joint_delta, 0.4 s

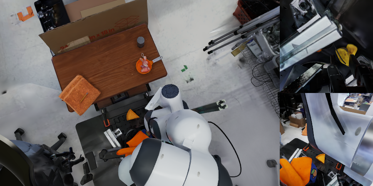R joints -45 1 1 -167 -37 155 136, 189 -202 37, -29 -7 -96, 58 -81 -11, 26. Camera 186 -17 1154, 16 -6 -99, -33 -94 0

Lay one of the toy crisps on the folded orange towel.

R489567470521428542539501
